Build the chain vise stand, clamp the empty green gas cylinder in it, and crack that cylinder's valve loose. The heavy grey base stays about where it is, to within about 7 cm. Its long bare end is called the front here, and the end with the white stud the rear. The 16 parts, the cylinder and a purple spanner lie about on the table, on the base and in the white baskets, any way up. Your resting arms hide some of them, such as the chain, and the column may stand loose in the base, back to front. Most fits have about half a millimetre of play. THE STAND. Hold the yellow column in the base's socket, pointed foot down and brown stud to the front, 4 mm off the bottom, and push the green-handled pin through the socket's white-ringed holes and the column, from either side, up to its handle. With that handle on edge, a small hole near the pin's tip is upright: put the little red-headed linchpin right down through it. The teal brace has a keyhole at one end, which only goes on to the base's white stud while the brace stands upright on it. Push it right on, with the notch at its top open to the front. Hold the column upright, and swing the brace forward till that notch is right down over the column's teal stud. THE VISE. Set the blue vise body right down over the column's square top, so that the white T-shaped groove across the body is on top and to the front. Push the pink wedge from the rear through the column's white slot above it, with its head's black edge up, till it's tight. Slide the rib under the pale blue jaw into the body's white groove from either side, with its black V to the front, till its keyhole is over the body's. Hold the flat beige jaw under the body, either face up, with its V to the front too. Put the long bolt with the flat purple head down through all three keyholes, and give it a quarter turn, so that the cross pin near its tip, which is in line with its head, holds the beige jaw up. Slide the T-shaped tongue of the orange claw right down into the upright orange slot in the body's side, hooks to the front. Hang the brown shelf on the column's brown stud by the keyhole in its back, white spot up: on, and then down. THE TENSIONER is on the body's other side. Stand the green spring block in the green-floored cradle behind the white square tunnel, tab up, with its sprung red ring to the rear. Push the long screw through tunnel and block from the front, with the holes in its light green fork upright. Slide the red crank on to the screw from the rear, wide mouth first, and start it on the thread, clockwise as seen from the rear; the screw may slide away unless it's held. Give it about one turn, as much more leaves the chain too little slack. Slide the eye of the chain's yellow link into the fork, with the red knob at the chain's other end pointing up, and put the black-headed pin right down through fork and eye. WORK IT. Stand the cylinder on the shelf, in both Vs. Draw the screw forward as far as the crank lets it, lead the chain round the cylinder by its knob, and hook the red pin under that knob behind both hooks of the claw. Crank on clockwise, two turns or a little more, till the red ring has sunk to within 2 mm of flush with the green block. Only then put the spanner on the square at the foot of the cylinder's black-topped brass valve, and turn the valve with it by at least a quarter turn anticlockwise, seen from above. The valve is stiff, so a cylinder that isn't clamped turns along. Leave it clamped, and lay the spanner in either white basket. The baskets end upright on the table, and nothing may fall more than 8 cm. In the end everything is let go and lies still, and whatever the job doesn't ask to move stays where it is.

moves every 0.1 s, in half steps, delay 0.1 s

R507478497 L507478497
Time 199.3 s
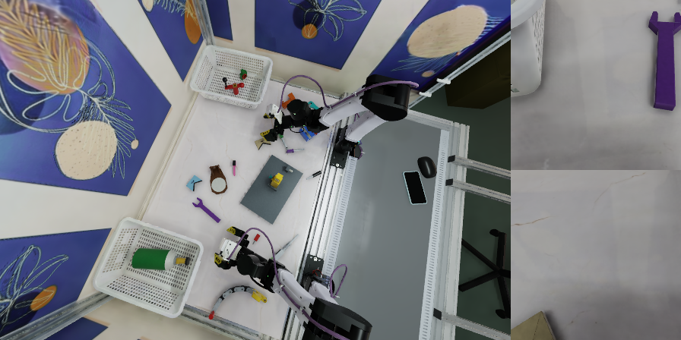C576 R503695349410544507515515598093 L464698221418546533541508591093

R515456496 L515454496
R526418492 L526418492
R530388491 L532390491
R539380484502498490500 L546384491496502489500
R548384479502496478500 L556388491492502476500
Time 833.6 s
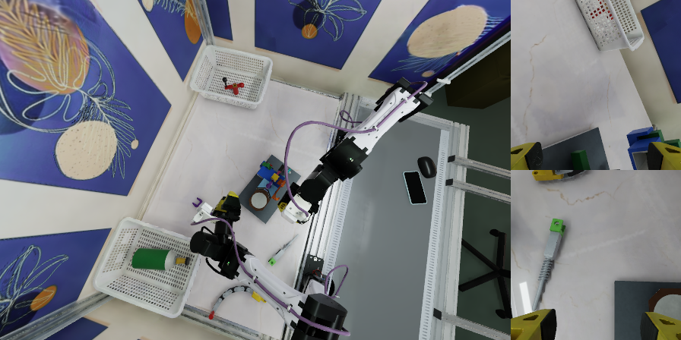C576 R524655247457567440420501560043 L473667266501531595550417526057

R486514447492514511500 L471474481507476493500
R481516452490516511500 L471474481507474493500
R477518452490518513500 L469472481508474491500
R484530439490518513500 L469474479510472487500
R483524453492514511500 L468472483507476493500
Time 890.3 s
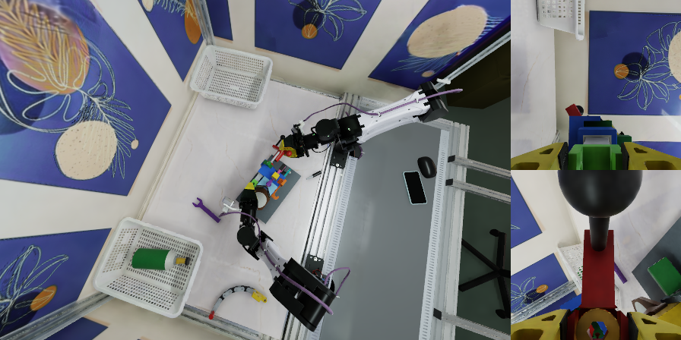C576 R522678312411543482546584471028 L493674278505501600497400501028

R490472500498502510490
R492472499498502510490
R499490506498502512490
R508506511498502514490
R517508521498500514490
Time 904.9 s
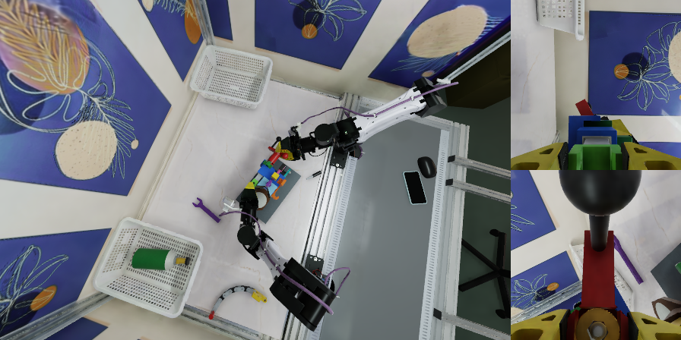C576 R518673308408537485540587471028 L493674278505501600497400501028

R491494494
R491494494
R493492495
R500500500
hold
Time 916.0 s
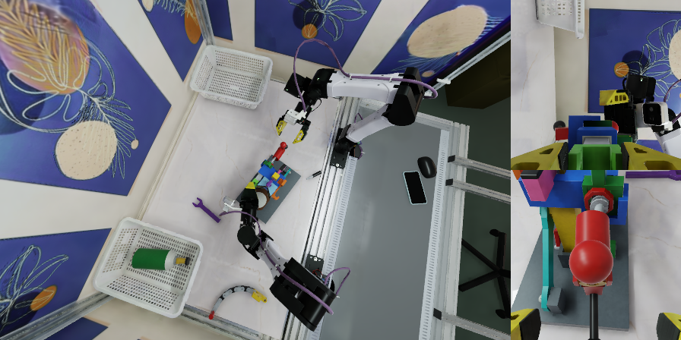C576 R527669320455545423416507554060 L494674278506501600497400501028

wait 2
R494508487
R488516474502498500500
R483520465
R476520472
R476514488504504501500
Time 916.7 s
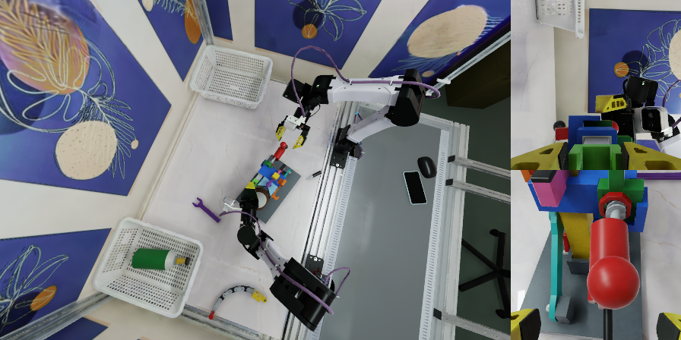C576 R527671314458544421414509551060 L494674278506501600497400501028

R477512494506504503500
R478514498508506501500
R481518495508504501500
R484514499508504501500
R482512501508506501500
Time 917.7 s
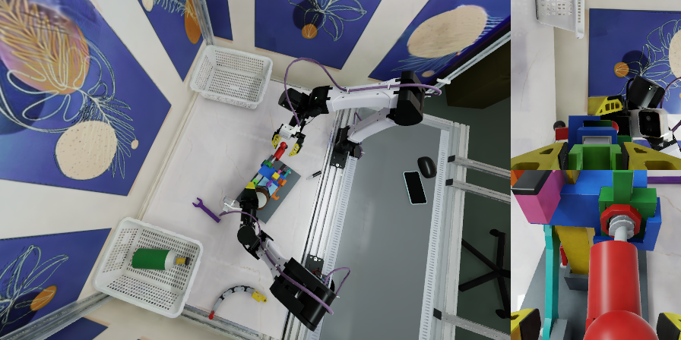C576 R523674308458543420414509550060 L494674278506501600497400501028

R488510510508506501500
R490508511508504503500
R490506511508504503500
R490508511508504501500
R492506509506504501500
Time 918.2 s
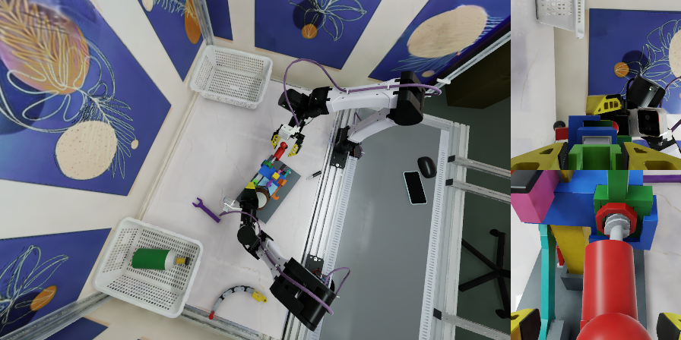C576 R522674308457544421415508551060 L494674278506501600497400501028

R495504507
R495502503
hold
hold
hold
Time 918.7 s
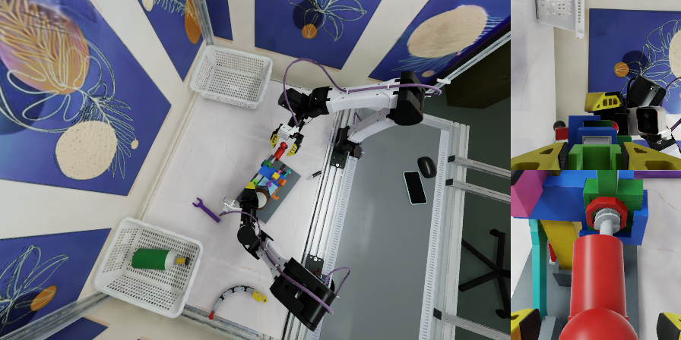C576 R521675309456546423415507553060 L494674278506501600497400501028

R502500500500498500460
R502500500500498500460
R502500500500498500460
R502500500500500500472
R502500500500500500473
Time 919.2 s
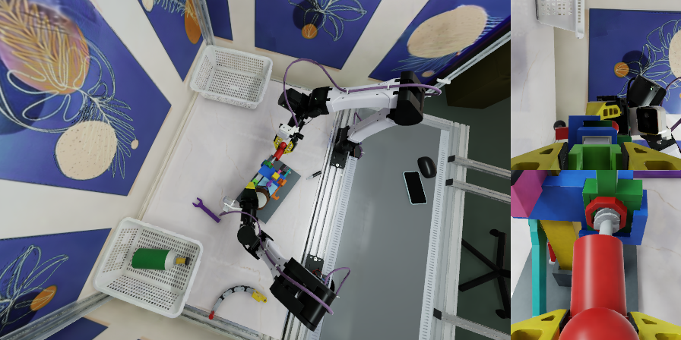C576 R521675309456546423415507553028 L494674278506501600497400501028

R502500500500498500473
hold
hold
hold
hold
R500498500503502496490
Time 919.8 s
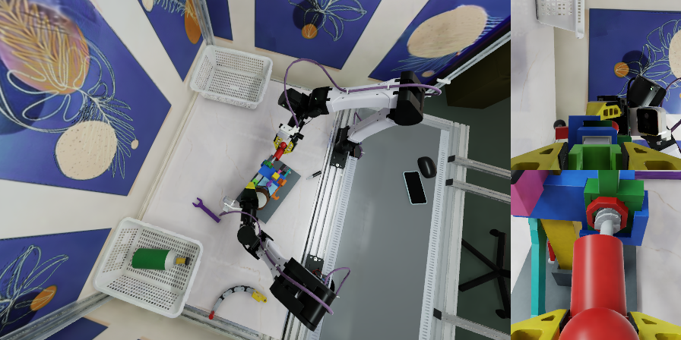C576 R521675309456546423415505552028 L494674278506501600497400501028

R500496500507504493490 L500500502
R500496502512506490490
R499494504516508490490 L502500502
R499494504518510489490
R501492506518512489490
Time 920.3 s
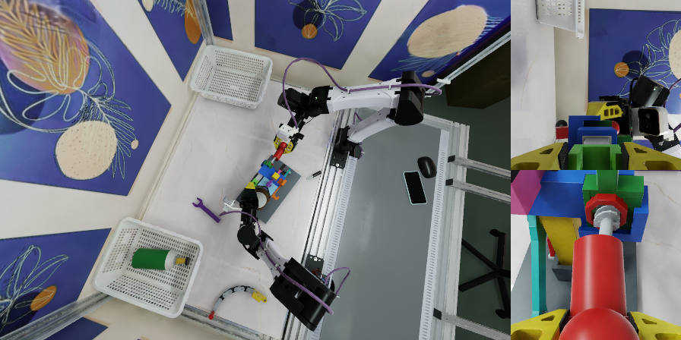C576 R521675309456551425416506553028 L494674278506501600497400501028

R501492506518512489490 L501500504
R499492506518512491490 L503500505
R499492508518512491490 L503500505
R499490508518512491490 L503500505
R497490508518512491490 L501500504
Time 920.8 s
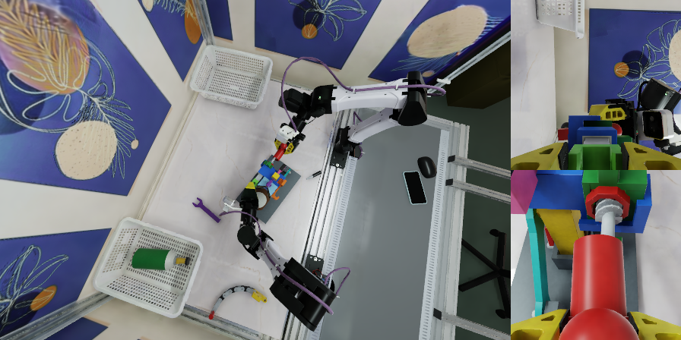C576 R522675309458560432418506557028 L494674278506501600497400501028

R495490507517512493490 L501500504
R492492509513510496490 L501500504
R492492509509510497490 L501500504
R494494509506508499490
R493494507506508501490
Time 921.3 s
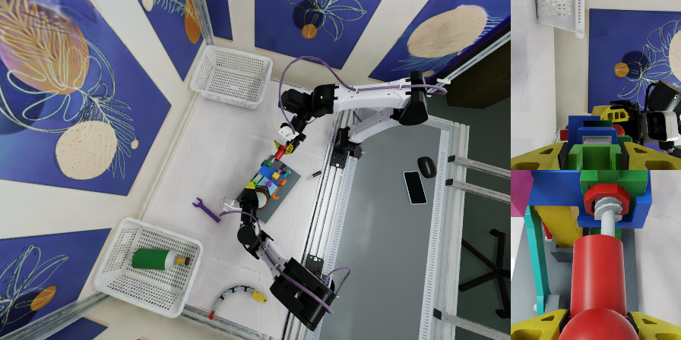C576 R522674309459565436419506559028 L494674278506501600497400501028

R493494507506508501490
R493494507506508501490
R493494507504506501490
R493494507
R493494507
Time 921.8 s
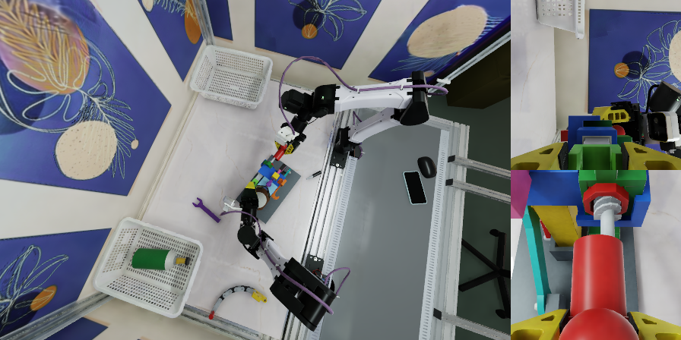C576 R523674309459567438421507560028 L494674279505501600497400501028

R493496507
R493496505
R495498503
R496498501
R496498501
R496498499
R496498499
R496498499
R496498501
R496498501
R496498501
R496498499
R496498499
hold
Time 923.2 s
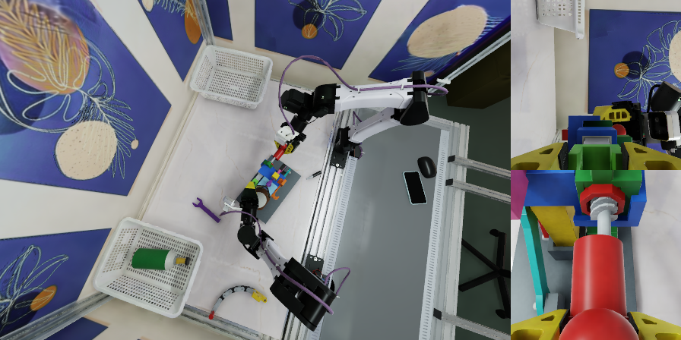C576 R522674310458567439421506561028 L494674279505501600497400501028

hold
hold
R507500495
R507498493
R507498493
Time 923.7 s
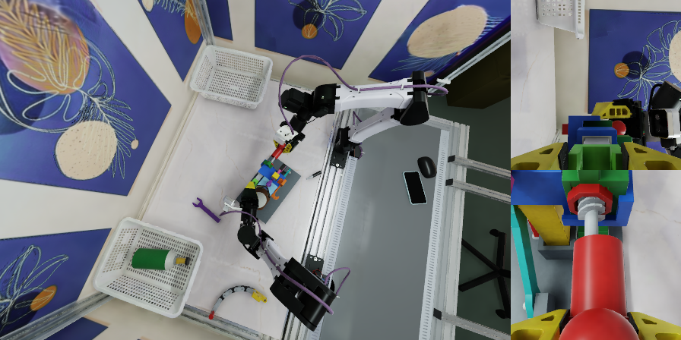C576 R521674311456568441422503562028 L494674279505501600497400501028

R505498493496498499490
R505498493
R504498490498496500490
R501498492
R498498489
R496498487500496500490
R494498485500494500490
R490498484500494500490
R488500486
R486502486
R484502487
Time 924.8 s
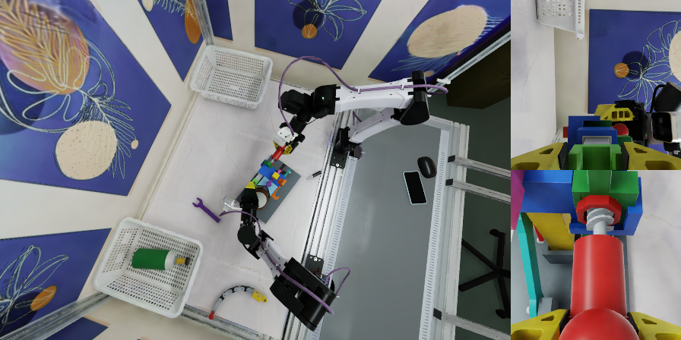C576 R521673309457568440420503560028 L494674279505501600497400501028

R482502489498500500490
R480502489500502502490
R478502488
R478502486499502504490
R478500486497504506490
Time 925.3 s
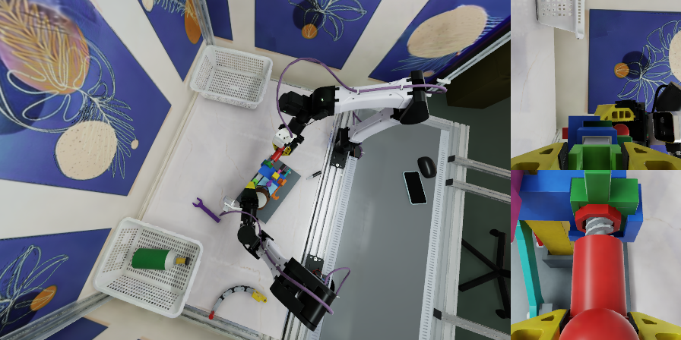C576 R520673308457568441421504561028 L494674279505501600497400501028

R480500489497502506490
R480500489497500506490
R481500491499498508490
R481500491499498508490
R483500491499498508490
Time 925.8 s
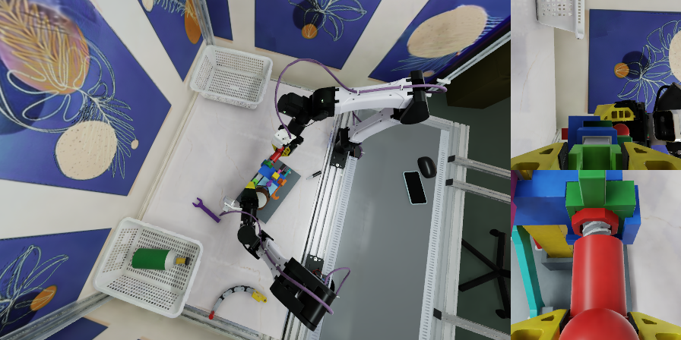C576 R519673307457569442423505563028 L494674279505501600497400501028

R483500491499498508490
R483500493499496508490
R487500496499498506490
R490500498
R493500503
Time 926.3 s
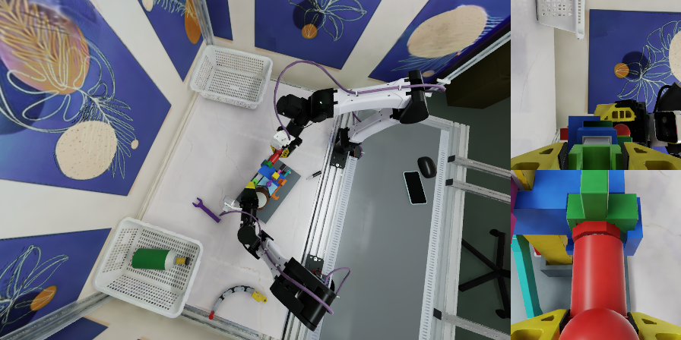C576 R518673306456567440422504562028 L494674279505501600497400501028

R493500503
R500500500500500500490
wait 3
R500500500500500500540
R500500500500500500540
R502502500500500498533
R514510502501502492500
R516514503502502488500
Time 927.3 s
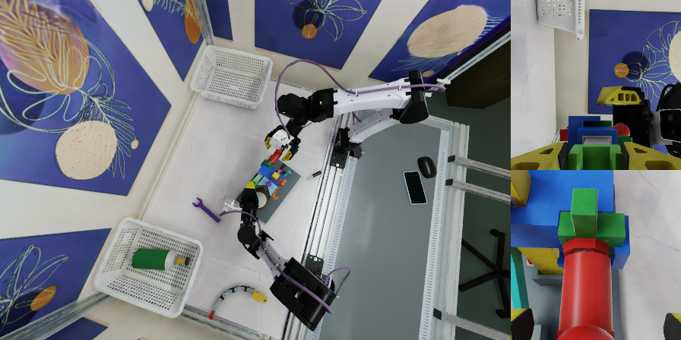C576 R516671305453565440421500562067 L494674279505501600497400501028

R516514503502502488500
R516514503502502490500
R521508509502502490500
R523504518501502492500
R524498524
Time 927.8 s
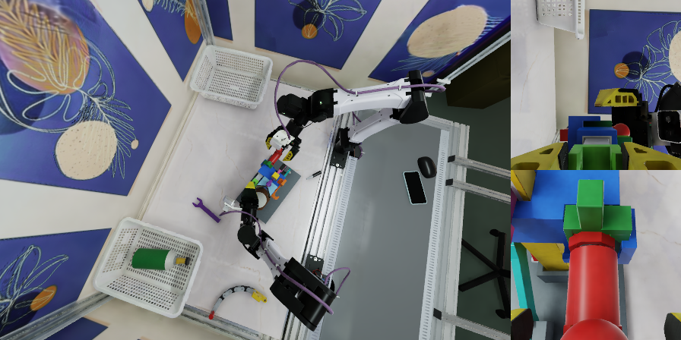C576 R517672305455566440421503562067 L494674279505501600497400501028

R524490528
R527488531
R530486529501498508500
R533492532498500514500
R539504533497502516500
